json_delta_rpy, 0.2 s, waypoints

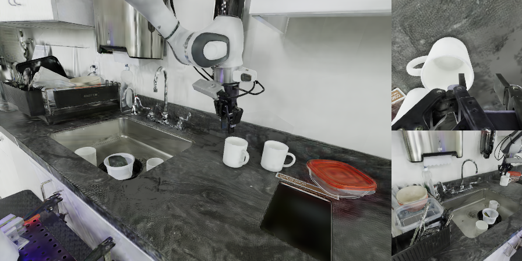R 635 -215 125, 16 -8 -98, 51 86 1, 38. Camera 16 -456 360, 80 48 -37, 54 -84 8

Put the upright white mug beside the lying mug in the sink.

{"arm": {"position": {"x": 9.0, "y": -9.3, "z": -29.4}, "rotation": {"roll": -1.6, "pitch": -0.6, "yaw": -0.5}}}
